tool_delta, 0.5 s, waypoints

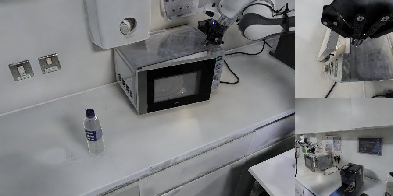R 256 580 1080, -21 88 42, -37 -47 80, 0. Camera 877, 0 63 77, 100 1 0

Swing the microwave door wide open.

R510478498506499500500
